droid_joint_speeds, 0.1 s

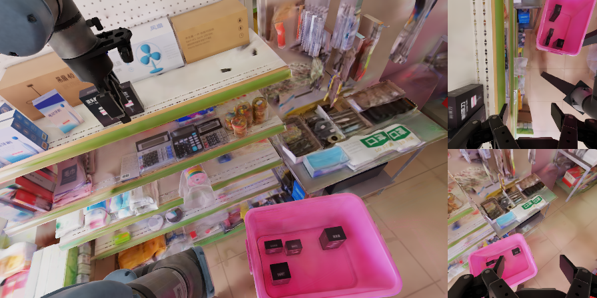R joints -71 -53 -112 -77 81 16, 375 -359 135, 50 0 -87, 1 -100 0, 88. L joints -55 -74 -92 -104 90 87, 372 397 116, 0 0 -100, -79 -61 0, 71. Camera 79 -16 463, 52 30 -80, 30 -94 -16

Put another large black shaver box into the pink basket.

[0.00, 0.00, 0.00, 0.00, 0.00, 0.00, 0.00, 0.21, -0.48, 0.48, 0.01, 0.01, 0.17, 0.18]
